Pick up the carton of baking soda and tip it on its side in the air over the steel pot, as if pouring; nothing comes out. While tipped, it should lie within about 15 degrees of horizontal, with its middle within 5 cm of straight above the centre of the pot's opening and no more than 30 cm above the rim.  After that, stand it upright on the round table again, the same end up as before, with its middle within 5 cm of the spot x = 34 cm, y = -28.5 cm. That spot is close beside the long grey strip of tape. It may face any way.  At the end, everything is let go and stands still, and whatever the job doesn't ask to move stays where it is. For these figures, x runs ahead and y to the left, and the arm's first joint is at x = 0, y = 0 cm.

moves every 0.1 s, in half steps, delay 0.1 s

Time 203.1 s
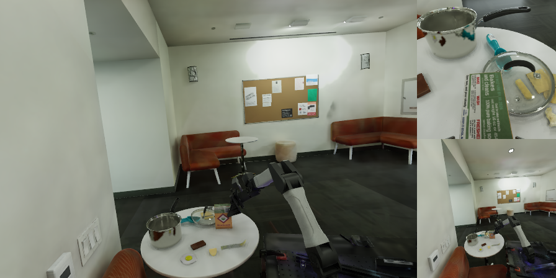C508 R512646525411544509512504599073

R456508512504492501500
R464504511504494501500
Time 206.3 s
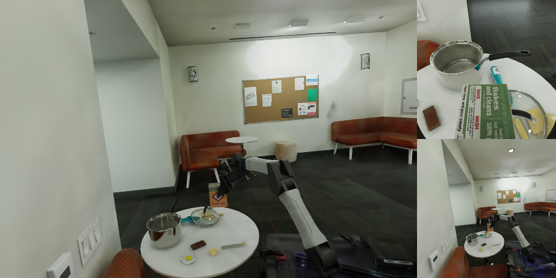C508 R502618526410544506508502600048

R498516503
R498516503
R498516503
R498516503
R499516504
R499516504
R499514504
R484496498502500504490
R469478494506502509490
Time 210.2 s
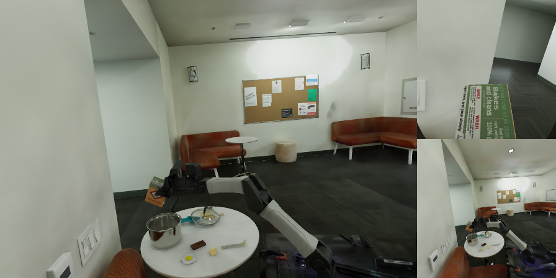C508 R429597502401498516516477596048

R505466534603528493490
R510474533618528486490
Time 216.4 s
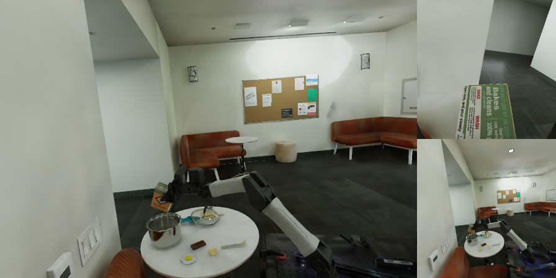C508 R438609505403507523521485597048

R598388486501498506490
R605398477500496503490
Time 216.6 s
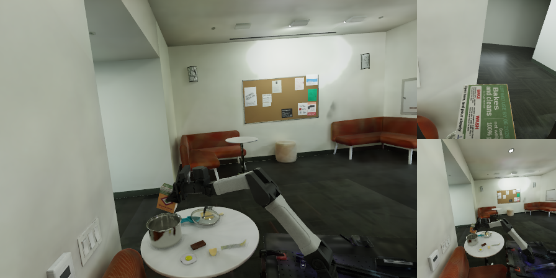C508 R444605506403508523522486597048

R604422475497494500490
R602454477495494496490
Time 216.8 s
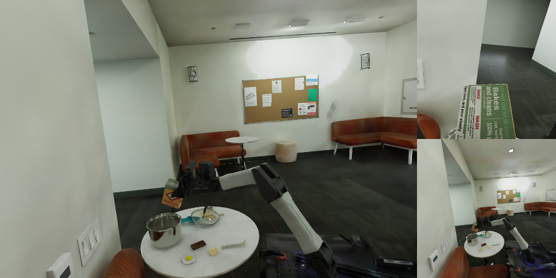C508 R451599504403507522521485597048

R603482480493494490490
R576492482493494490490
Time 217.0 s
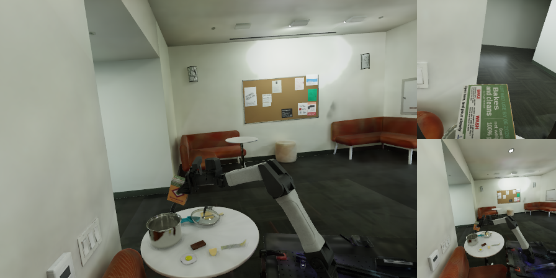C508 R459598504403508521520486597048

R576498482491494488490
R580500477491494488490
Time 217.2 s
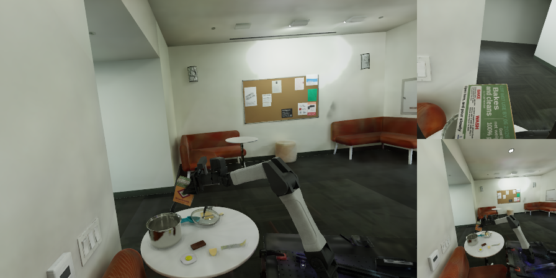C508 R464600504403511521519488597047

R594504471491492486490
R579492475493494490490
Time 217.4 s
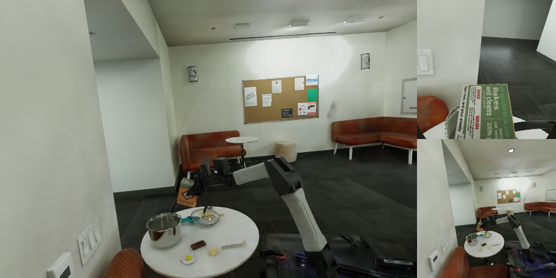C508 R471604503403516519517490598047

R580492477494494491490
R581500476496494489490
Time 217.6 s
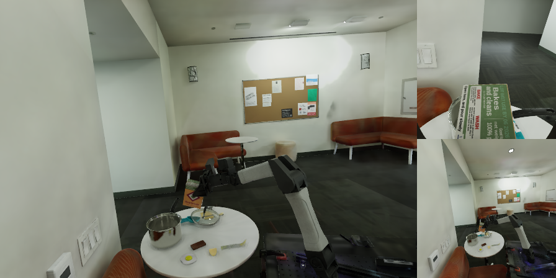C508 R475604503403517519517490598047

R588514469491492486490
R572512471491494488490
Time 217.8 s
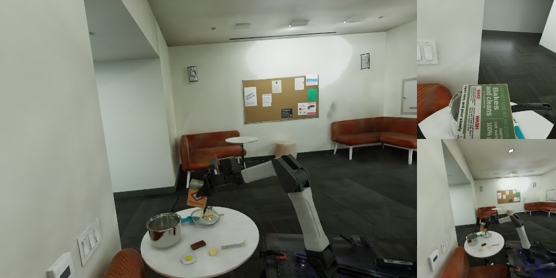C508 R481605502404519518516491598047

R572520474490494487490
R574528471488492486490
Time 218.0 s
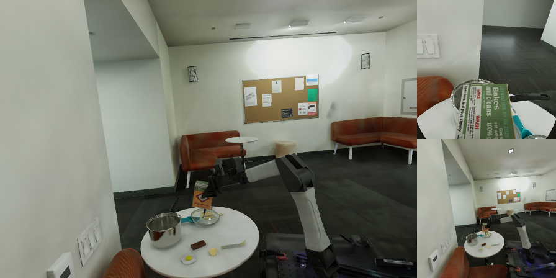C508 R486607502404522518516491598047

R584538465488490483490
R570528467488492486490
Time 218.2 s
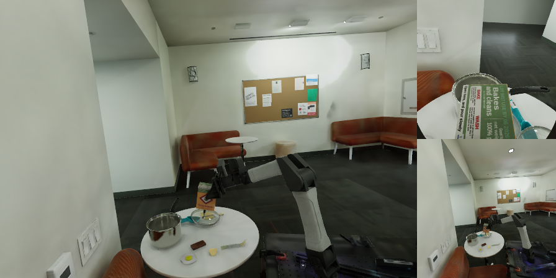C508 R491610502405525516515492599047

R567534468488492486490
R566538465487490488490
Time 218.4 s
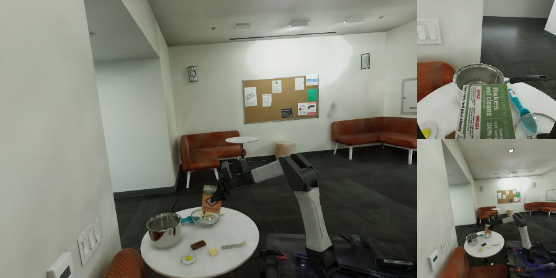C508 R496613502405528516515493599047

R573548460484490485490
R560538463484490488490
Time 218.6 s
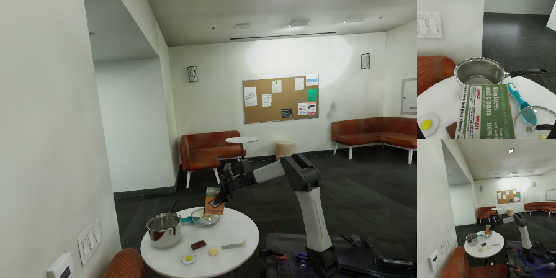C508 R502618501406532514513495599047

R558546463485492486490
R553554463485490486490
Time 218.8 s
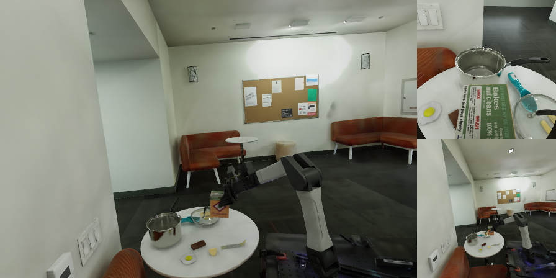C508 R505621501407534514513495599047

R557568458484488485490
R547556461481490488490
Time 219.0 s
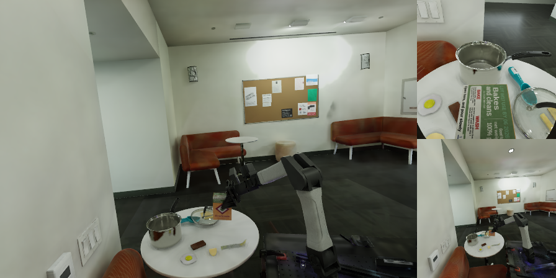C508 R508625501408537513511495599047

R540566463480492490490
R530574463480492493490
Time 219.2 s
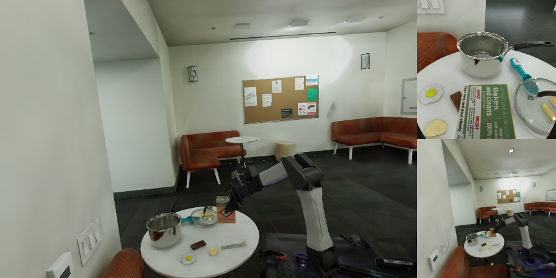C508 R511628500409539512511495599047

R526584462480490493490
R522584467480492493490
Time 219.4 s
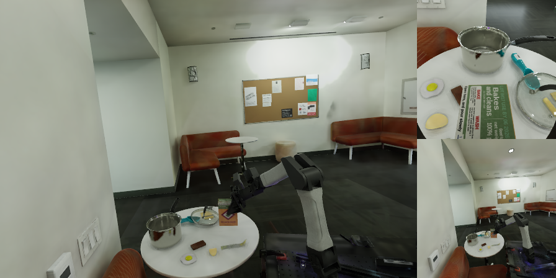C508 R513633498410542511510496599047

R515562476482494497490
R510552480486494499490
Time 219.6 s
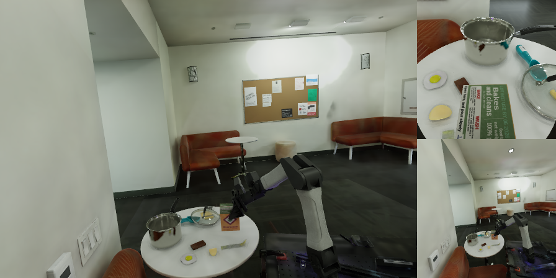C508 R514638497411544509509498600047

R508546483487494500490
R505546484489494502490
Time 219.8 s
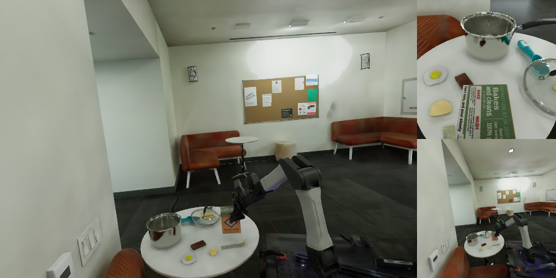C508 R514639498410544509509497600047

R507548480486496502490
R507546478484496501490
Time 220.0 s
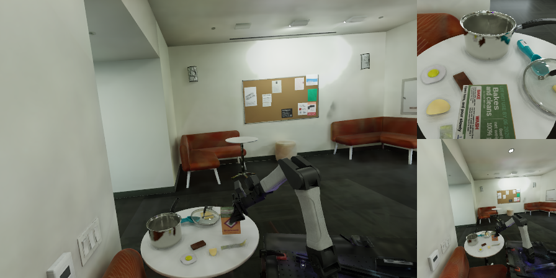C508 R515642498410544509509497600047

R507542478484496501490
R504538481486496502490
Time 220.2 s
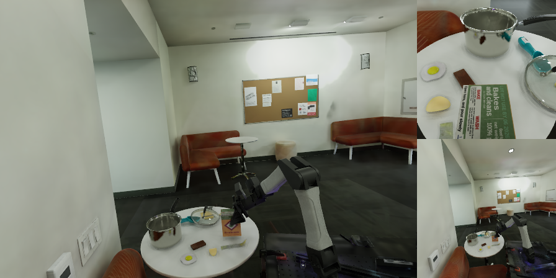C508 R515643498410544509509497600047

R504538481486496502490
R506538479484496501490
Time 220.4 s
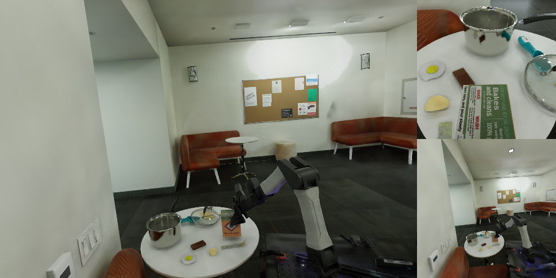C508 R514645498410543509509496600047

R507534478484496501490
R507528478484496501490
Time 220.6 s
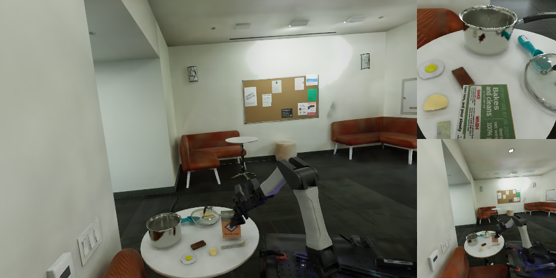C508 R514645498410543509509496600047

R507524478484496501490
R507522478484496501490
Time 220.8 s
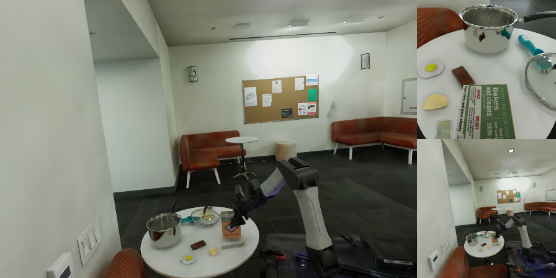C508 R514646498410543509509496600047

R507522478483496500490
R508524476483496500490
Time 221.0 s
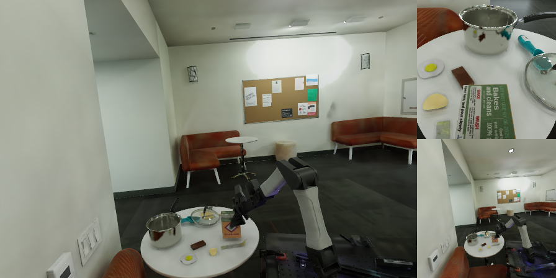C508 R514646498410543509508496600047

R507522478483496500490
R506518479486498499490
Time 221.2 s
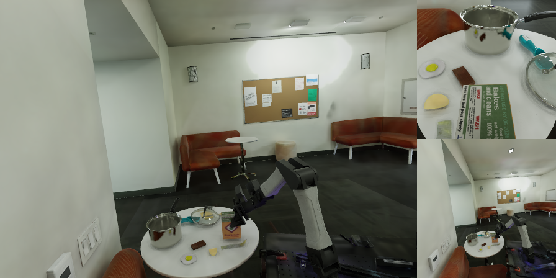C508 R515647498410543508508498600047

R504514481488498499490
R504510485491498498490
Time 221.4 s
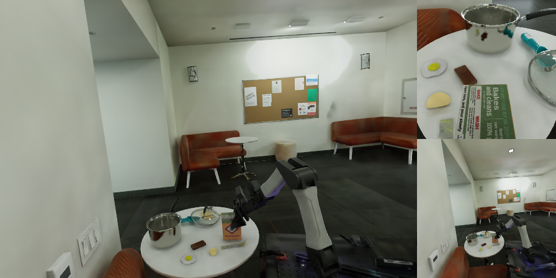C508 R515648497410543506507500600047

R503506490494500498490
R502504494
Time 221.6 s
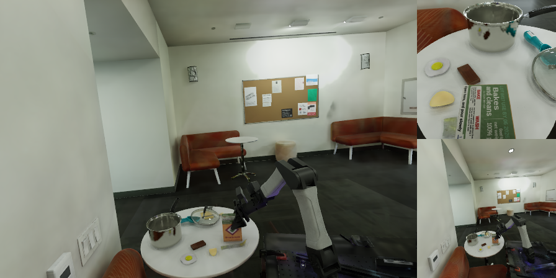C508 R515648495410543505507503600047

hold
hold
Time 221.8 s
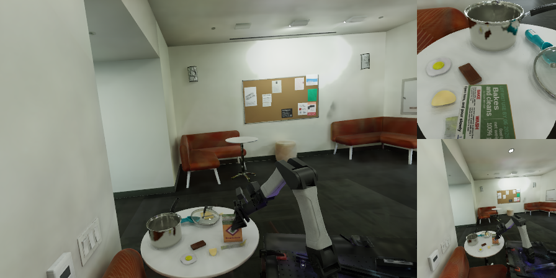C508 R515648495410543505507503600047

hold
hold
R502498501500500500528
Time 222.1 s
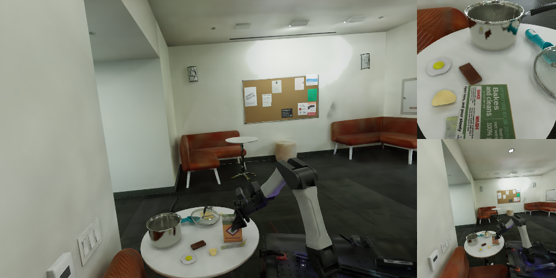C508 R515648495410543505507503600047

R502498501500500500528
R504494501500500500524
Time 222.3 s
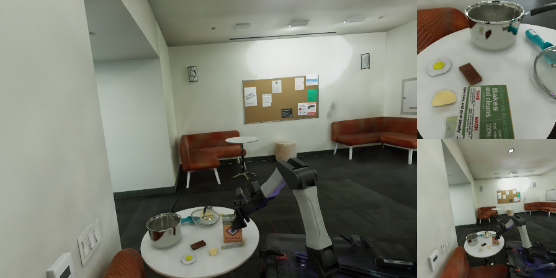C508 R515648494409542503505504600073

R508494506
R515474506
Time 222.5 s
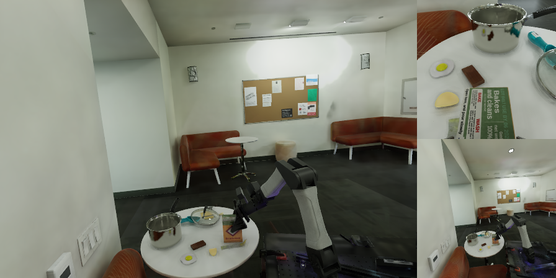C508 R515648494409542503505504600075

R521452506501504496500
R528412503501504496500
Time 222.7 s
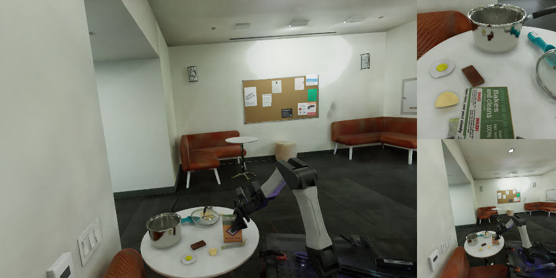C508 R516647494409542503505505600075

R531376506504504495500
R530358503
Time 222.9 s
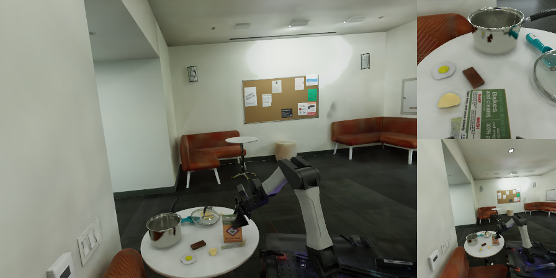C508 R517639495409541504506503600075

R532362494
R526418485493502492500
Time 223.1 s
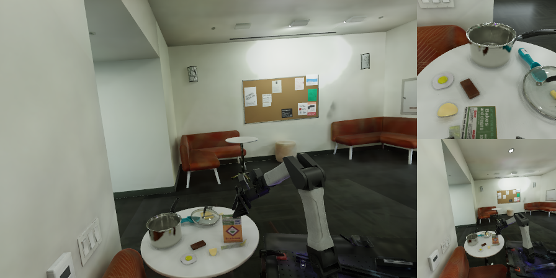C508 R519625498408539507506498600075

R521472478487502490500
R518512476483502490500
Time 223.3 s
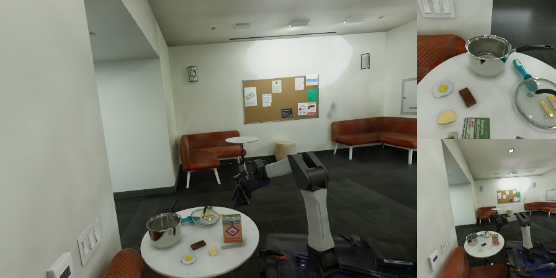C508 R519619498408539507506497600075

R514520481486502489500
R513514490489502492500
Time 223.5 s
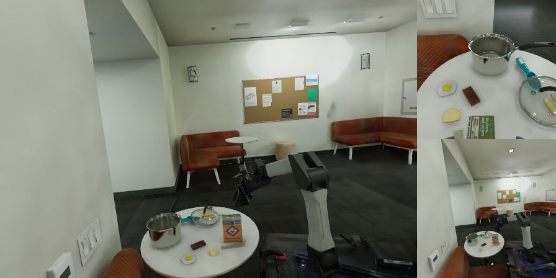C508 R520620496408540505506500600075

R511510496493502492500
R508508499495504494500
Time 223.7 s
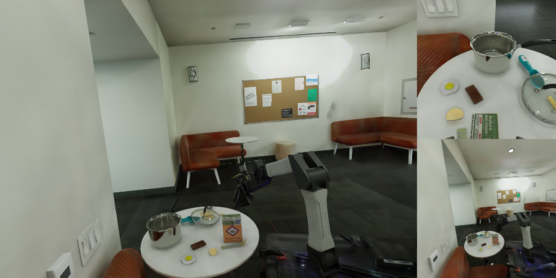C508 R521621494409541504505503600075

R506504505498504496500
R505502506
